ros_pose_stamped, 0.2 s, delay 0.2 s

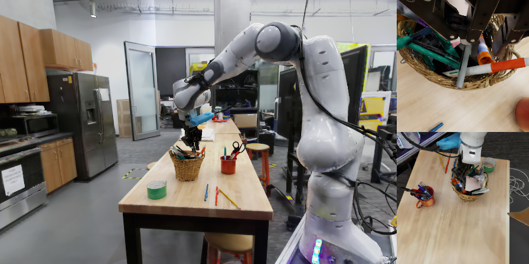R 581 -101 150, -10 -19 -98, -1 -98 20, 25. Camera -57 654 419, 62 -76 -18, -77 -63 -1
pose: {position: {x: 0.5808, y: -0.1005, z: 0.1503}, orientation: {x: 0.994, y: -0.012, z: -0.048, w: 0.098}}
gripper: {position: 0.0250}

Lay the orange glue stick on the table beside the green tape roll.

pose: {position: {x: 0.5834, y: -0.1053, z: 0.1460}, orientation: {x: 0.993, y: -0.002, z: -0.054, w: 0.101}}
gripper: {position: 0.0252}
